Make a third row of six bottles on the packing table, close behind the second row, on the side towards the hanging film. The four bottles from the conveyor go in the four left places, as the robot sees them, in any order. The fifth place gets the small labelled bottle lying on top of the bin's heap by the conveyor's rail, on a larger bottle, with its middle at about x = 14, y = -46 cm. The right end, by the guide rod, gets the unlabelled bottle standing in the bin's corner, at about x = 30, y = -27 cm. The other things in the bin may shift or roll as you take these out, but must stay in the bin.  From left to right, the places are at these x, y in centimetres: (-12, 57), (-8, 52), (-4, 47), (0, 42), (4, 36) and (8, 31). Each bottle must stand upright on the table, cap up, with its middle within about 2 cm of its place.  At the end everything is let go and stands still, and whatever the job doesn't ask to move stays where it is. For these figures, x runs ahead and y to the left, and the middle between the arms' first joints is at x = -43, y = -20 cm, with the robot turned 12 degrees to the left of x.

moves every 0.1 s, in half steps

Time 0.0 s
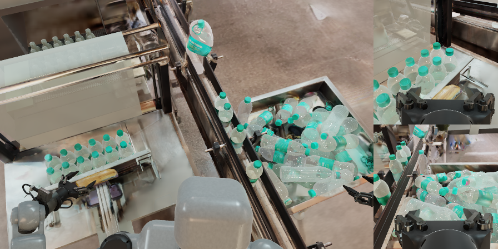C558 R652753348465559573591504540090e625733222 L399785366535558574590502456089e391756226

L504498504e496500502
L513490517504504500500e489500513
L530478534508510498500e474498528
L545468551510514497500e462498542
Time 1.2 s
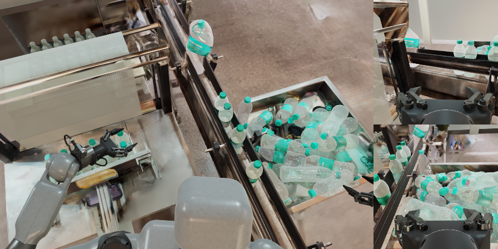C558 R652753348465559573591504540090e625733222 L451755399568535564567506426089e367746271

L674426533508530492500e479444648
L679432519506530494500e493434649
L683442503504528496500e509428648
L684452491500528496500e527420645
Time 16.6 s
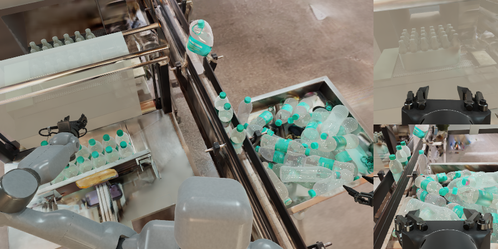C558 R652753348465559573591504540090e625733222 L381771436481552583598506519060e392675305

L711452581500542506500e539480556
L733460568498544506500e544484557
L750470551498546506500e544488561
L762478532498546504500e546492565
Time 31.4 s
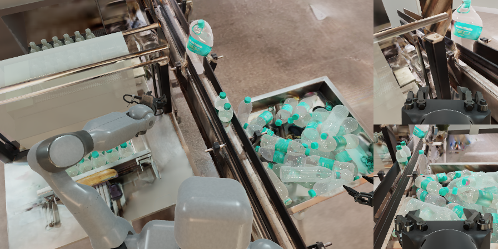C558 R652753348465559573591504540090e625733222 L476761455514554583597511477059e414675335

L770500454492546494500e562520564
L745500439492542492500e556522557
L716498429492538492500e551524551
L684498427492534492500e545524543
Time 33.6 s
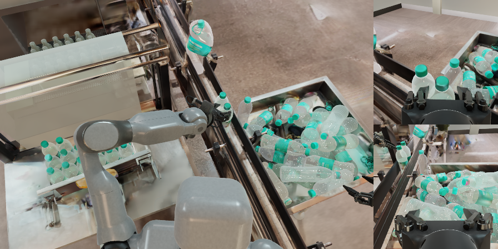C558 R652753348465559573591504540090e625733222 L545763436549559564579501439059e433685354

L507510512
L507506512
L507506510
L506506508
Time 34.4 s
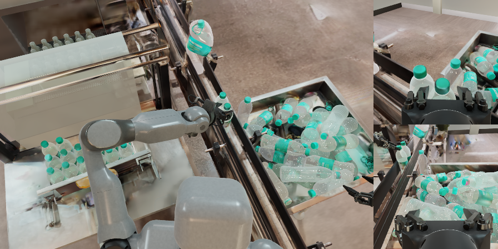C558 R652753348465559573591504540090e625733222 L548766440549559564579500439059e433692358

L502502506
L504504504500500500489
L504506506500500500489e497522512
L506506506502500500492e497524514
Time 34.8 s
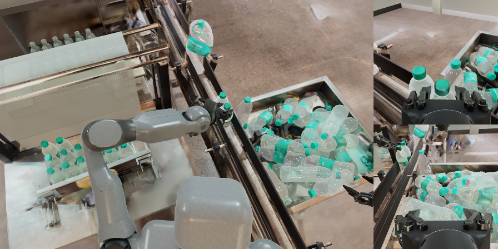C558 R652753348465559573591504540090e625733222 L548766441549559564579500439050e434693359

L504506508
L504504508
L504504508
L504502504
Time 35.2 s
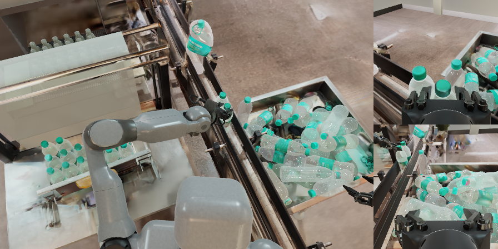C558 R652753348465559573591504540090e625733222 L549768442549558565580500439049e434696361

L502500502500500500460e496514506
L502500502500500500460e494514506
L498500502500498500463
L500500500500500500471
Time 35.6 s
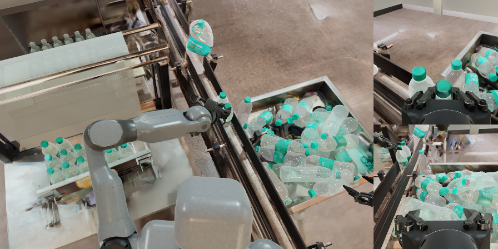C558 R652753348465559573591504540090e625733222 L549768442549558565580500439030e433697361

L500500500500500500471
L500500500500500500471
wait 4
L502474500500496500490e502490496
L506410494502488498490e505466484
L515330479506482494490e508436465
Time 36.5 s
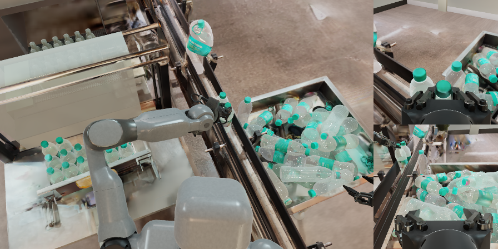C558 R652753348465559573591504540090e625733222 L549760441545560567583499445030e434693359

L521268457509480491490e509416447
L524270426508484494490e510416441
L521310415506490498490e509430445
L512376437506496500490e506454462
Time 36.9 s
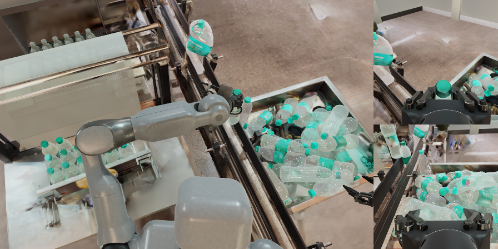C558 R652753348465559573591504540090e625733222 L552723427539557572588499453030e436680350

L506440474e501480482
L500480496
L500490502
L500490502
L500488502
L500488502
L500490502
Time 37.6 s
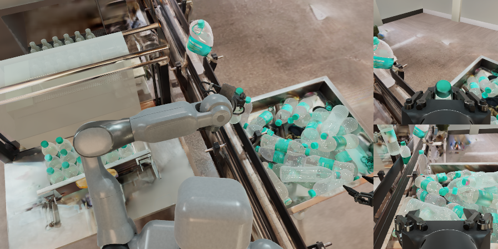C558 R652753348465559573591504540090e625733222 L553719425538557573589500454030e436678349

L500490502
L500492502
L500494500
L500498500
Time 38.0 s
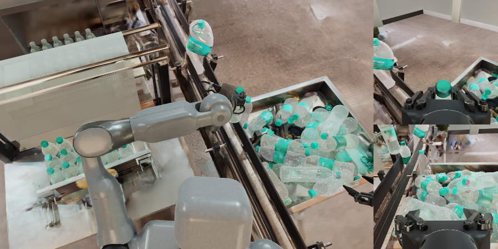C558 R652753348465559573591504540090e625733222 L553718425539556573589500454030e436677348

hold
L490504507500498500490e496500500
L469510524500492500490e488500497
L435524550500484500490e478498493
L400536574502478500490e465498488
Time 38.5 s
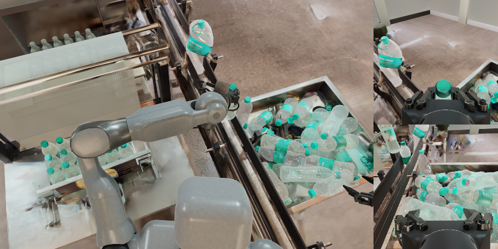C558 R652753348465559573591504540090e625733222 L544720432533555576592499460030e433677347

L367548590502472500490e455500485
L334558596502466502490e449500481
L303568596502462502490e442500475
L277576590502458502490e438502472
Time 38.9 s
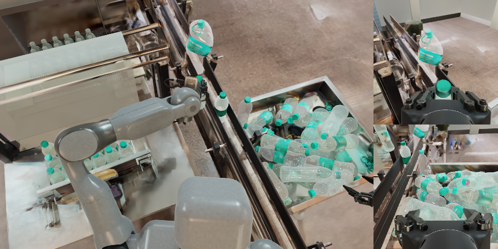C558 R652753348465559573591504540090e625733222 L509731451514553584599499485030e422678343

L254586577500456502490e434506470
L239596558500456500490e432510466
L228604535500456500490e430512462
L224612507498456502490e431516460
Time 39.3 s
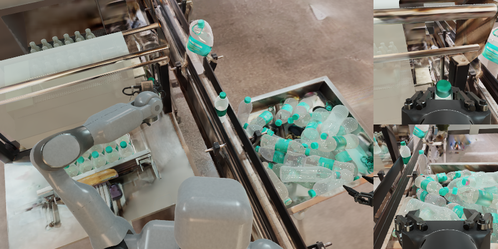C558 R652753348465559573591504540090e625733222 L455749462487552584599498516030e408680336

L232620480496458500490e435518460
L247624455494460500490e439520460
L263624432494464500490e443524459
L289620417494466500490e448524461
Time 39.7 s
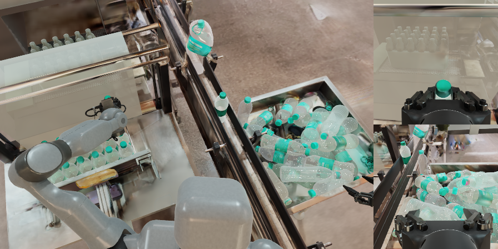C558 R652753348465559573591504540090e625733222 L404773453464554576590498543030e395685328

L318614407492470498490e454524465
L350606405492474498490e460524468
L378590411494478500490e468522474
L409576421494484500490e475516479
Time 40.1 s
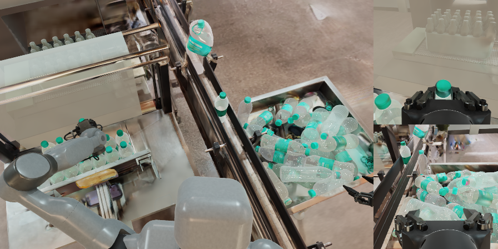C558 R652753348465559573591504540090e625733222 L377791437453557567582500558030e388689322

L438556440496490498490e483512483
L464532464498494498490e491506491
L487510487e498500498
hold
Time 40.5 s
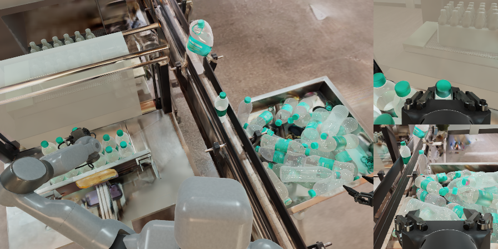C558 R652753348465559573591504540090e625733222 L368799428450559564578500562030e385691320

hold
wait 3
L497506488
L493512478
L490516473
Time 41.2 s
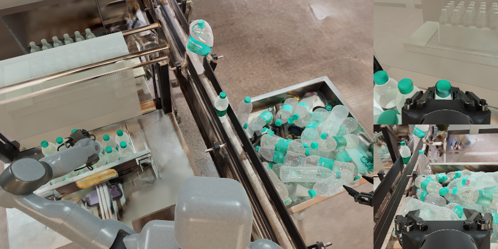C558 R652753348465559573591504540090e625733222 L367799427450558564579500562030e385691319

L493514476e481516481
L497516484e481520487
L497520488
L500514494498500500518
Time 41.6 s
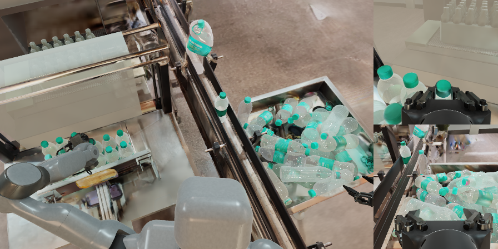C558 R652753348465559573591504540090e625733222 L366802423450558564579499562030e382694316

L500510496498500500518
L500510496498500500516
L500512492496500500505
L500512492
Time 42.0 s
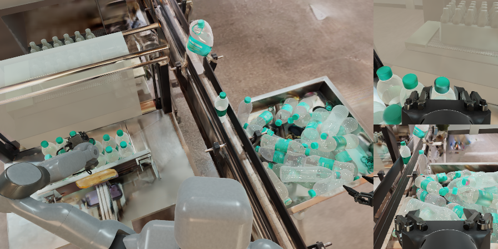C558 R652753348465559573591504540090e625733222 L366802424450558564579500562046e382694317

L500512492
L500508494
L503496490498500500514
L509484485500500500514
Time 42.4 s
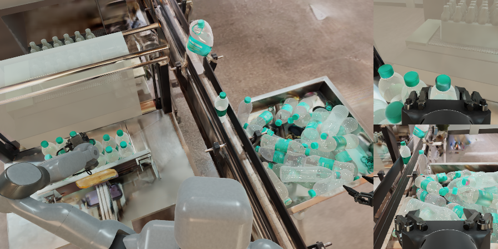C558 R652753348465559573591504540090e625733222 L367802422450559564579500562054e382693316

L511476485500500500510
L513474485
L511474485
L511474485e494494474
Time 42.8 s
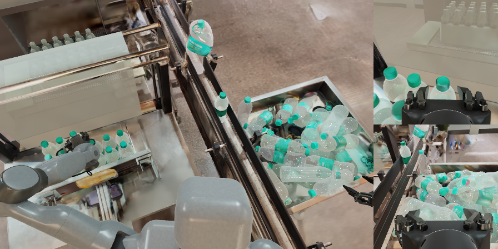C558 R652753348465559573591504540090e625733222 L369797420450559564579500562060e383690313

L511476485e494496474
L513476487
L509486491
L504494496
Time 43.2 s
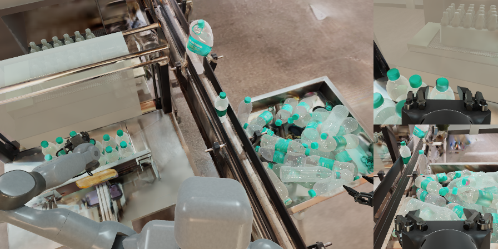C558 R652753348465559573591504540090e625733222 L371793418450559564579500562060e382688309

hold
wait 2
L507492510502502502500e502498504
L527472540504512504500e513490515
L561444582504524508500e526480530
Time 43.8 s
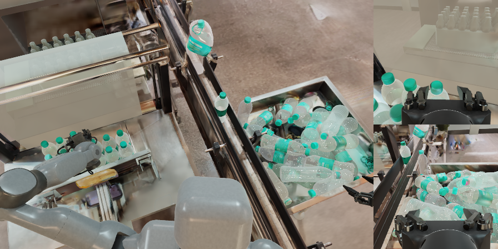C558 R652753348465559573591504540090e625733222 L373791420451558566581501559060e383688309

L601418618507536512500e541472546
L651404641509548511500e554470561
L701406648509556511500e564472572
L751412639507562510500e575478584
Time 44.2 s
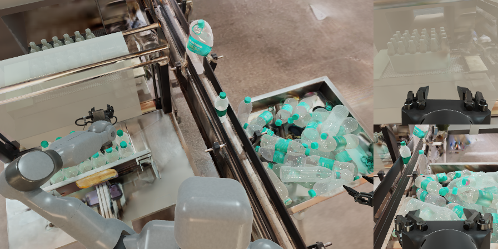C558 R652753348465559573591504540090e625733222 L409772450475551582596507526060e395681323

L798428616502568508500e584486589
L830444584500570504500e588496591
L703474540500540500500e553502555
L707484515498540498500e553508553
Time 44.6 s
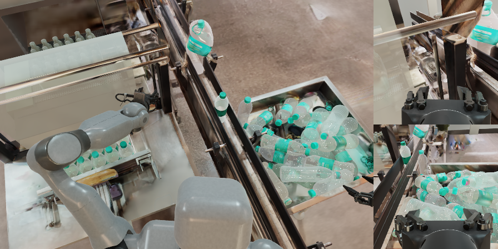C558 R652753348465559573591504540090e625733222 L458762464505550587599509489060e409679336

L772490495494554498500e572518568
L716486489496542498500e557512549
L685494473494534496500e549516543
L714498455492540494500e559524549
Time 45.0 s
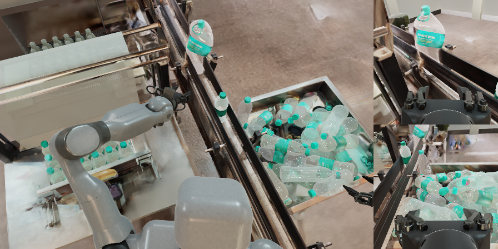C558 R652753348465559573591504540090e625733222 L507761460533554577590507457060e421683347

L748496429491548491500e569526552
L673496441492534492500e548524537
L596498464494518494500e527516522
L539496488498506496500e511508509
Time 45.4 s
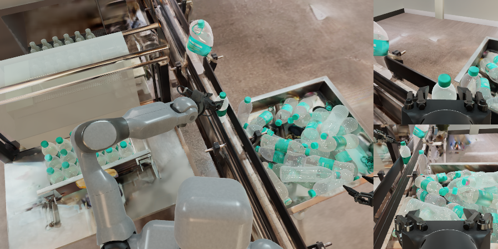C558 R652753348465559573591504540090e625733222 L538761450550556566579500439060e431686354

L508500500
hold
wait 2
L506506506
L511510511
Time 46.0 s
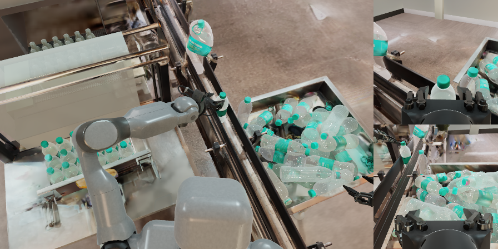C558 R652753348465559573591504540090e625733222 L539761450550556566580500439060e432687355

L513512513
L513510513
L511508513e501524516
L509508511e497528516
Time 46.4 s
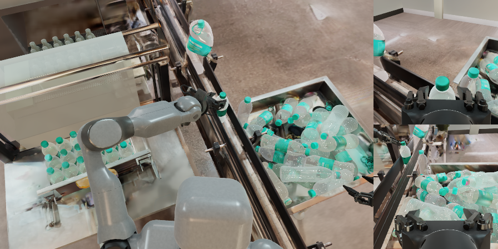C558 R652753348465559573591504540090e625733222 L541763453551556566579500439060e434690357

L507506512
L507504510
L507504510
L506506508
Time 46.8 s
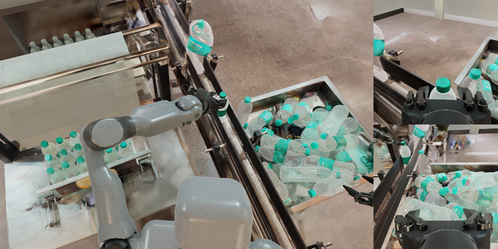C558 R652753348465559573591504540090e625733222 L542764455550556566580500439060e434693359

L506506506e495522512
L506506506e493524512
L504504508
L502500508
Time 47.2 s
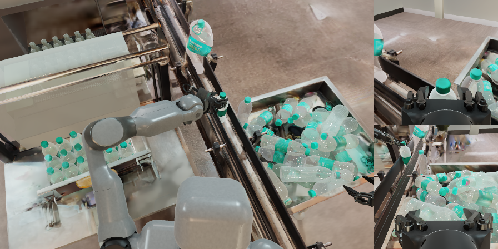C558 R652753348465559573591504540090e625733222 L543765456550556566580500439060e434696361

L504502506502500500489
L506506504500502500489
L506506506500502502491e499522510
L504504508e497524510
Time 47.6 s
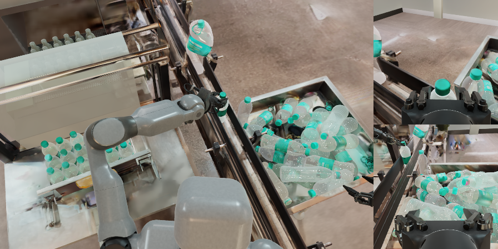C558 R652753348465559573591504540090e625733222 L545766457551556566579501439049e435698362

L504504508
L504504508
L504502504
L502500500500500500460
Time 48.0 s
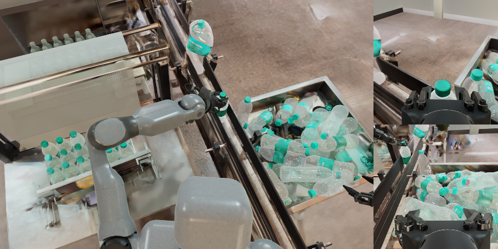C558 R652753348465559573591504540090e625733222 L545767458550556566579500439043e435700363

L500498502500500500460e494510502
L500500502500500500463e494510502
L500500502500500498471
L500500500500500500471
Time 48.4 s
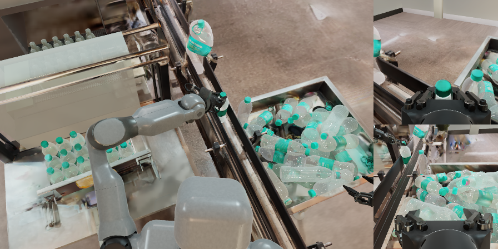C558 R652753348465559573591504540090e625733222 L545767458551556566579500439030e434701363

L500500500500500500471
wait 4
L500486500500498498490e498498498
L502452498502492496490e498486492
L504402494504484494490e497472484
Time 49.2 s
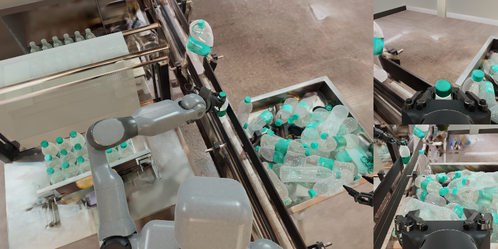C558 R652753348465559573591504540090e625733222 L544764457548557567582499443030e434699363

L509348483506482492490e495456476
L510318467508482492490e494446468
L505312448506482494490e492442464
L502316426504484496490e494442460
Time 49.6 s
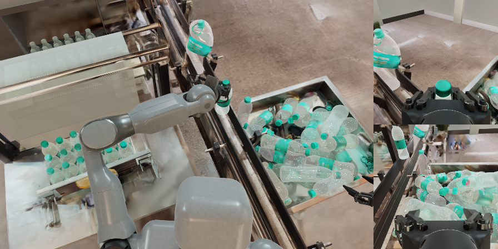C558 R652753348465559573591504540090e625733222 L544733449539555574589497455030e433690357

L499322412506488498490e491444458
L494340408506492500490e492450460
L493368412506494502490e492458464
L494400428506496502490e494468470
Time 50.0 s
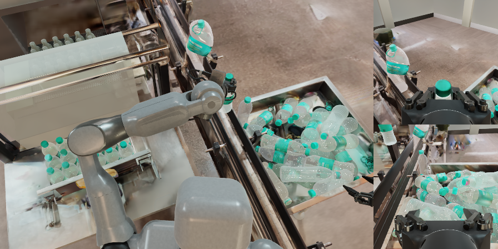C558 R652753348465559573591504540090e625733222 L542707432533554578592500461030e432682351

L497434454e497478480
L499466482e497490490
L498484498
L496488500
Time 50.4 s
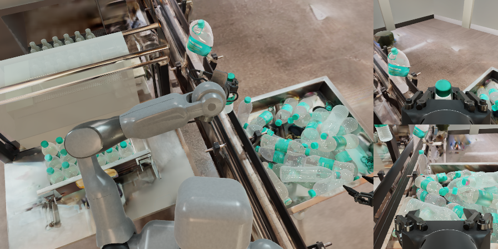C558 R652753348465559573591504540090e625733222 L542702428533553578592500461030e432679349

L498488500
L498488500
L500490500
L498492500
L498496502
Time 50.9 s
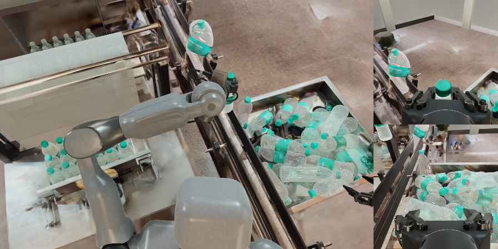C558 R652753348465559573591504540090e625733222 L542701428533553578592500461030e431679348

hold
hold
hold
L492504506500498500490e496500498
L466516528500490500490e486502497
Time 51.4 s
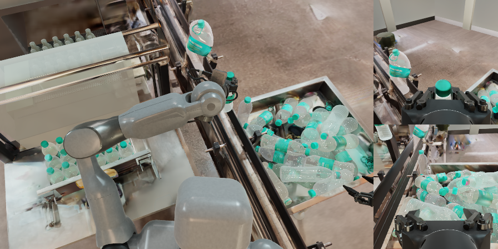C558 R652753348465559573591504540090e625733222 L541701428533553579592500462030e431679348

L425536559502480500490e470506494
L383558585502472500490e453510491
L346580598500464498490e443514487
L312598600500458498490e435518484
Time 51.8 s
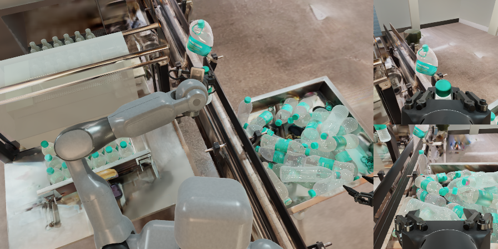C558 R652753348465559573591504540090e625733222 L515712446515550585599498484030e421682346

L281616593500456500490e429522480
L258632581498454500490e424526475
L241648558498452500490e424528471
L235660530496452502490e424532469
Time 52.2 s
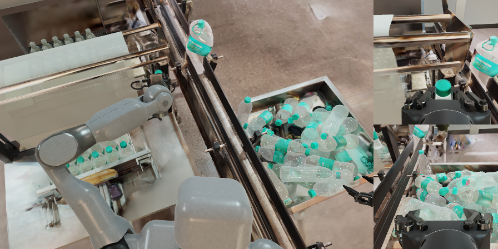C558 R652753348465559573591504540090e625733222 L464738462486550586598496518030e406687341

L237670498494454502490e426536464
L250672469494458502490e430538462
L268672442492462502490e435538460
L295664422492466500490e442536461
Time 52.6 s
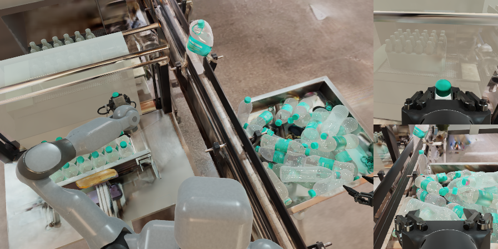C558 R652753348465559573591504540090e625733222 L414771455461552576588497547030e392695334

L328648410492472500490e450534463
L360630408492478500490e458530466
L395606416492482500490e468526474
L428578434494486500490e479520481
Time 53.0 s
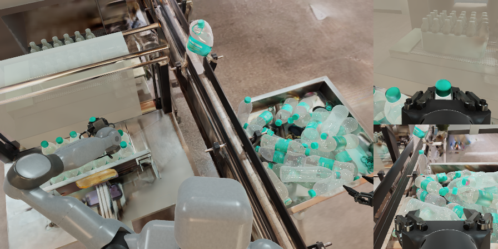C558 R652753348465559573591504540090e625733222 L386795438449555566579500561030e384701327

L462546460496492500490e487512491
L487522483e496504496
L500510494
L502506496
